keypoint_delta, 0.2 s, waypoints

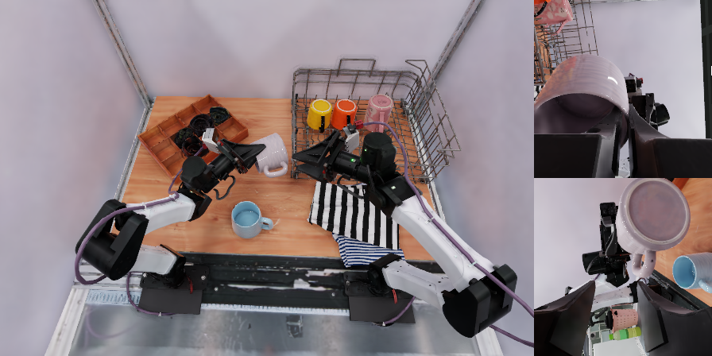R 81 622 431, -81 21 55, 27 96 3, 48. L -22 647 495, 73 -20 66, -16 -98 -12, 6. Camera 928, -1 85 52, 100 1 0

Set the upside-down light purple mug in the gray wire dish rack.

R501501497501499498496491500 L499474494496467486498453490
